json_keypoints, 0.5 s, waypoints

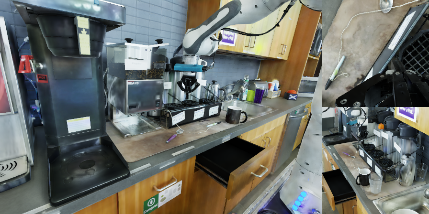R 562 -11 327, 0 0 -100, 87 49 0, 2. Camera -17 631 504, 75 -60 -27, -61 -79 5
{"arm": {"points": [562.3, -11.0, 447.5, 552.2, -16.7, 327.5, 571.5, -5.9, 327.4]}}

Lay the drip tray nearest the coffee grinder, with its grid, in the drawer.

{"arm": {"points": [582.3, -6.6, 420.3, 565.6, -15.2, 300.3, 597.9, 2.8, 300.2]}}
